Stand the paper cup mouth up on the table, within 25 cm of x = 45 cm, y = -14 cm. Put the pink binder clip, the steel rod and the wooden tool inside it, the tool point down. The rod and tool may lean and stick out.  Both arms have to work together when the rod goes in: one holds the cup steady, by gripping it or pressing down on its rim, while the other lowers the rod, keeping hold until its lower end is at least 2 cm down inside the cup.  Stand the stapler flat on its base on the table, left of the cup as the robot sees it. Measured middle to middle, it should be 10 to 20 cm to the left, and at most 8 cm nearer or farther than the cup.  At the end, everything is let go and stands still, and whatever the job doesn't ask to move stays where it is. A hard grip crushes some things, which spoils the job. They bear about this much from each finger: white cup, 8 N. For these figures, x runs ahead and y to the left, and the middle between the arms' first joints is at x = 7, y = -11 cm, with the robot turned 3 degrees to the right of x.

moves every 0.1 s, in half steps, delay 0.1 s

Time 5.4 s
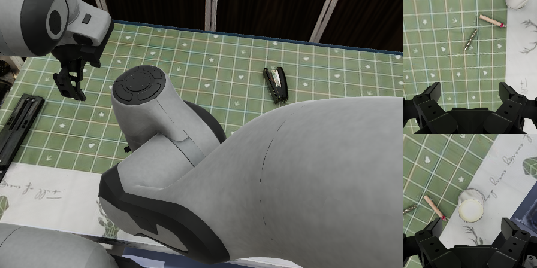C562 R481673312500600501535501406085e546540244 L439651358500600500479500402085e433539249

R502578500
R504564501
R507552503
R509540507
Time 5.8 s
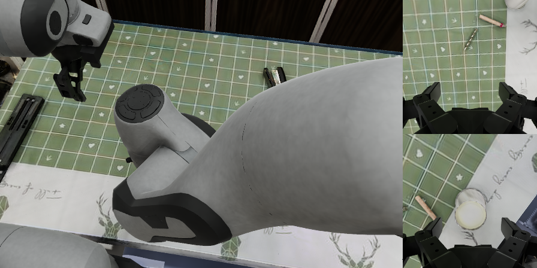C562 R480683311500600500536500407085e544542253 L439651358500600500479500402085e433539249

R510528509
R510518509
R510512509
R510508509
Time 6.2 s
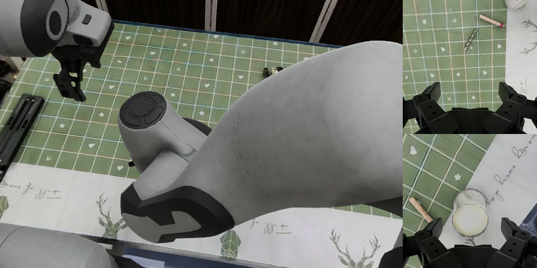C562 R480686311500600500536500407085e544543257 L439651358500600500479500402085e433539249

R510504509
R510502509
R510502509
R510502509500502500469
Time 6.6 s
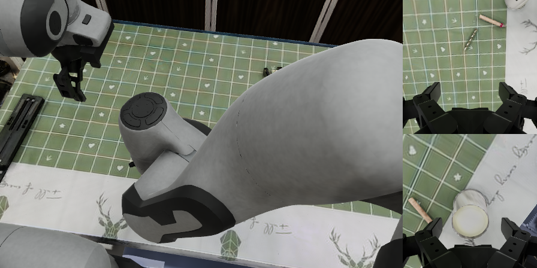C562 R480686311500600500536500407085e544543258 L439651358500600500479500402085e433539249

R510502509500502500469
R509502507500500500473
R507502505500500500483
R504502501500500500493
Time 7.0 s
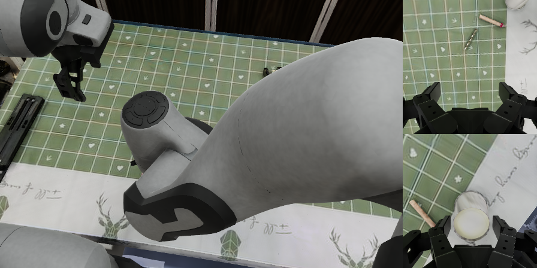C562 R481687312500600500535500406054e544543258 L439651358500600500479500402085e433539249

hold
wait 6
R500502498
hold
R500508498
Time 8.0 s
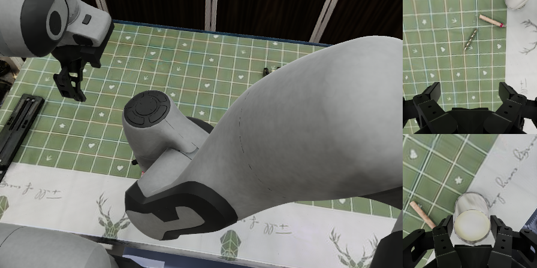C562 R481687312500600500535500406054e544544258 L439651358500600500479500402085e433539249

R500514498
R500518500
R500520500
R500518502
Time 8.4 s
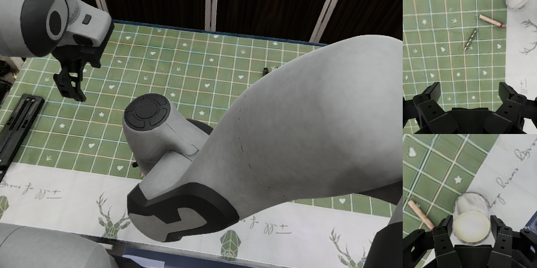C562 R481689311500600500536500407054e544544259 L439651358500600500479500402085e433539249

R500514502
R500510502
R500510502
R500510502
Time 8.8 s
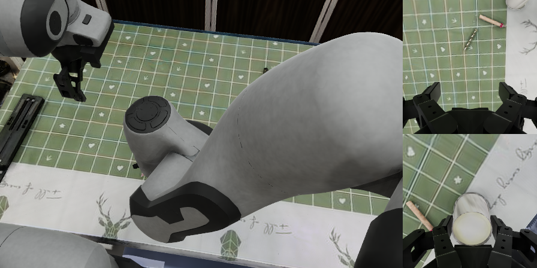C562 R481689311500600500536500407054e544544260 L439651358500600500479500402085e433539249

R500508502
R500508502
R500508502
R500508502
R500508502
R500496502 L504500501500494498500
R500486502 L511500502501490496500
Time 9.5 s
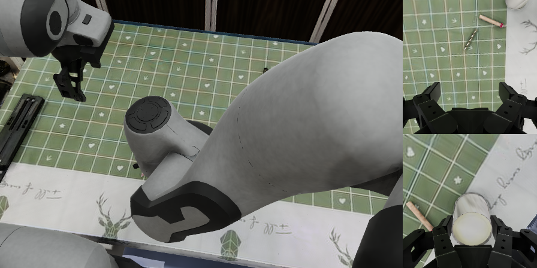C562 R481690312500600500536500407054e544544260 L439651358500600500480500402085e433539249

R500460502 L523500502500478490500
R500436502498502502500 L537500502501468484500
R508420509497506509500 L545498503503458479500
R519414515498510512500 L549498504505454479500
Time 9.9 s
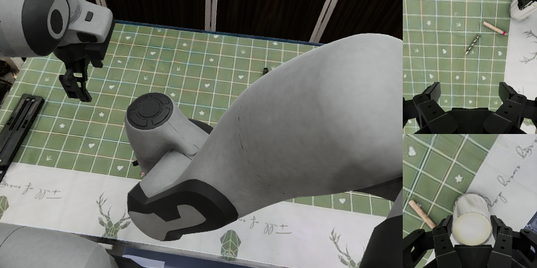C562 R480686313497600500534501406054e544543257 L442651357506600500493500400085e433539248

R536426522497518521500 L552498506504452477500
R549442524495524529500 L552498508504450477500
R555458525494528535500 L552500508502448475500
R556466531494530539500 L550500508502448475500
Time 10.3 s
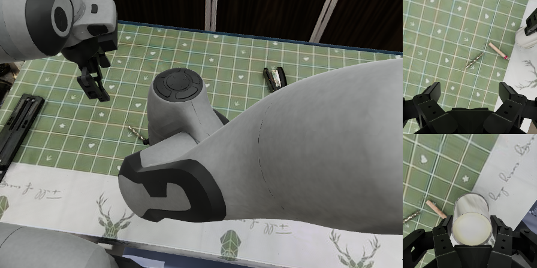C562 R484678317483598498522502402054e546541249 L450650357516599501517498402085e433539248

R551470536497530541500 L550500508502448475500
R545470537497530543500 L550500508500450476500
R538468536497528545500 L550500508498450476500
R534466535498528547500 L548500510498450476500
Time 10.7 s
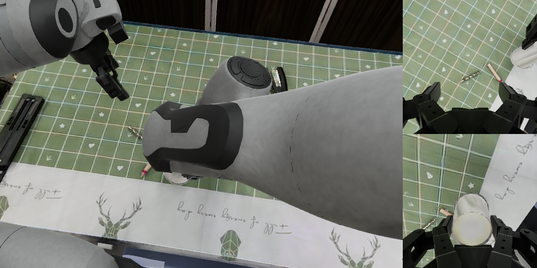C562 R493676324463593501504502400054e549540247 L458650357528596504541492409085e433539247

R530464534496528549500 L548500510496450474500
R523460531494528552500 L546500511496450474500
R520456533494526552500 L546500511494450475500
R516452536497526553500 L546498511492450475500
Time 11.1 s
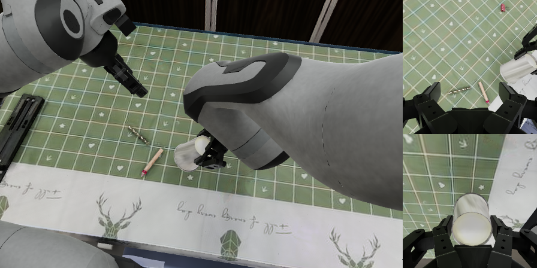C562 R501674330446584506486499401054e552540248 L466650358539592507560481422085e432539247

R515450540497528555500 L546498511490452475500
R513450542499528557500 L544498511488452476500
R514452546499528557500 L544500511488452474500
R514454548501528557500 L542502511486452474500
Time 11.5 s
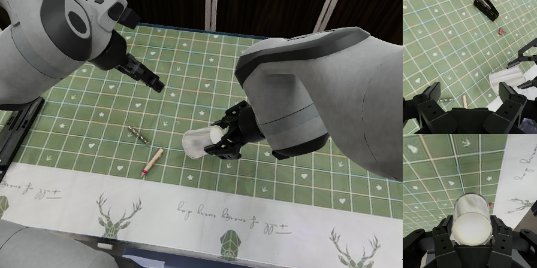C562 R507671336431571514471491405054e555540250 L474649358549587510572466439085e432539247

R514456550501530557500 L542504511484454474500
R515456552501530557500 L543504513484454474500
R515454556503530556500 L541506516482454475500
R518452560503530556500 L541508516480456475500
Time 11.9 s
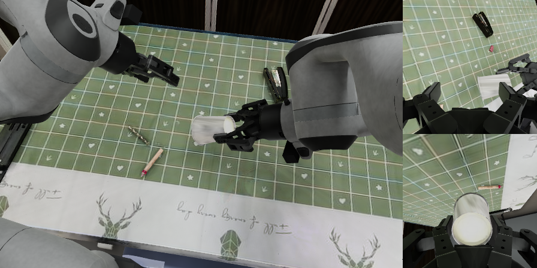C562 R513669341420554525458479412054e558541254 L482647357559580513577450460085e431539248

R521450564505532556500 L539510516478456475500
R521450567505534556500 L539510518476458476500
R524448571507534556500 L538512520474458476500
R526448573507534556500 L538512520474458476500
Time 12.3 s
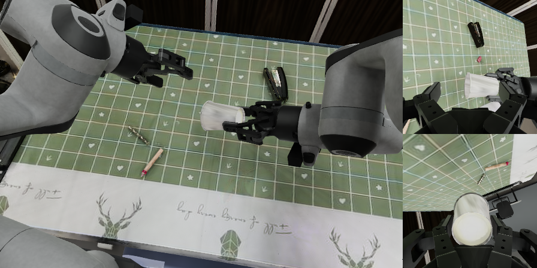C562 R518666347415537538450465421054e562543260 L489647357568572516574435483085e431539249

R530448574509534553500 L538512520471460474500
R533448576509536553500 L540512520471462474500
R535448575508536551500 L540512522471462474500
R534448573508534551500 L540512522469464475500
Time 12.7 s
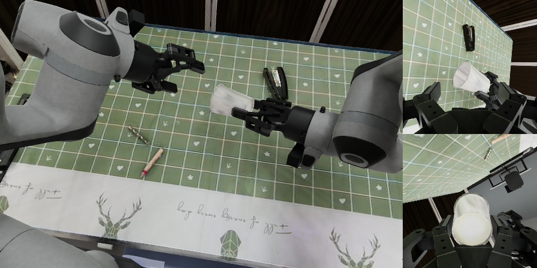C562 R524663353417519552446452431054e565545266 L497646357575564519564423506085e432539252

R522452559508524539500 L526512522479474481500
R517456552509518531500 L526510522477476482500
R512456547510514525500 L526508524477478482500
R509454543511514520500 L524506524479480481500
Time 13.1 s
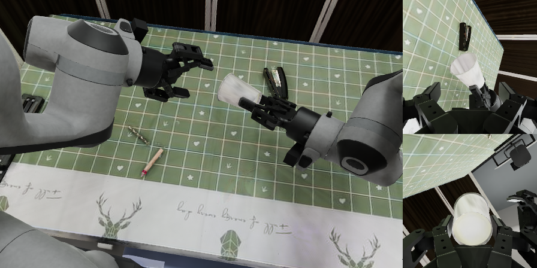C562 R527663357420509560446444437054e568548271 L501647357579558521554419523085e433539255

R506454539513510516500 L524506524481482483500
R504456534512508514500 L520506525483484484500
R503456532512506512500 L520506525484484486500
R503456530512506512500 L518508525486486486500
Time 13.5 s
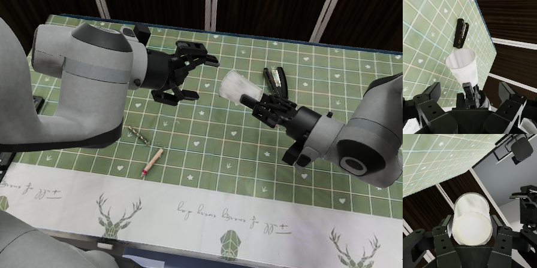C562 R528662358421507561447442438054e568548272 L505646357582553522545417534085e433538257

R501456530512506512500 L512508524488488490500
R500464526511504508500 L512508522490490489500
R501478516507502505500 L512508524490488489500
R499490508 L508508523493490493500
